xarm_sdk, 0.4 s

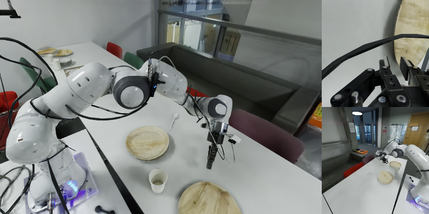R 545 -349 66, -58 -39 -71, -61 -37 70, 24. Camera 100 -527 747, 49 62 -62, 80 -61 2
arm.set_servo_cartesian([544.6, -348.9, 66.5, 135.7, -1.3, -57.4])
arm.set_gripper_position(237)

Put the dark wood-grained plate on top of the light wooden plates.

arm.set_servo_cartesian([534.7, -368.4, 66.7, 135.0, 0.1, -50.3])
arm.set_gripper_position(242)
